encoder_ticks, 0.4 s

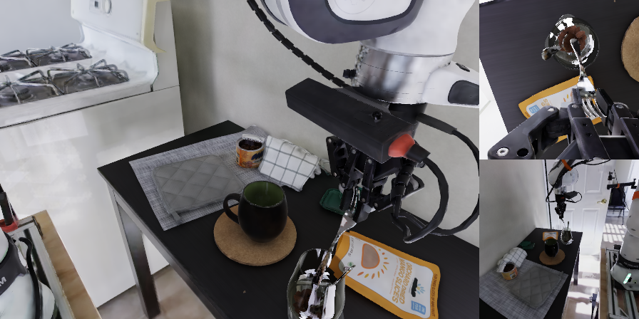R joints -21 3 -12 -128 0 130 -22, 439 -289 224, -2 2 -100, 21 98 2, 23. Camera 105 -432 511, 55 64 -54, 76 -65 1
1806,2080,1909,594,2051,3523,1797,23

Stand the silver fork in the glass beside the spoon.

1802,2127,1910,585,2084,3575,1777,0
